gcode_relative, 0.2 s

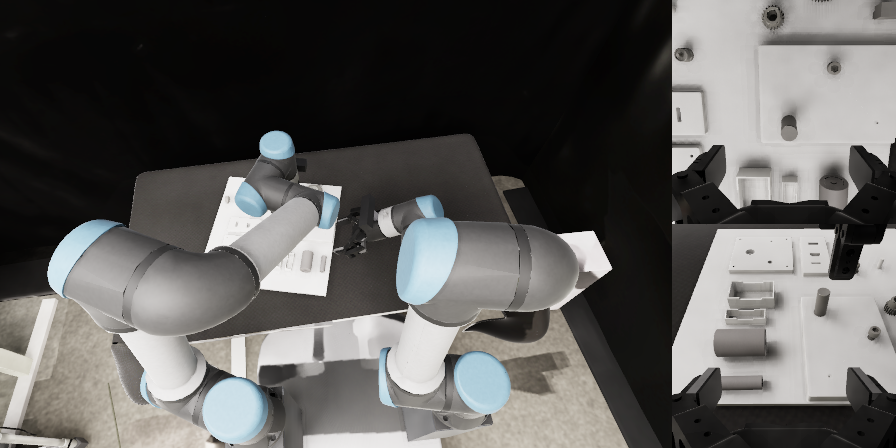R 431 -2 100, 17 77 -62, 97 -22 0, 85. L 512 128 116, 0 1 -100, -23 -97 -1, 85. Camera -118 43 1085, 51 -3 -86, -10 -99 -2

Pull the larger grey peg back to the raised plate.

T1 G91 G1 X0.0 Y0.0 Z0.0 A0.0 B0.0 C0.0 S85.0
T2 G91 G1 X-0.1 Y0.0 Z0.4 A0.0 B0.0 C0.0 S84.8
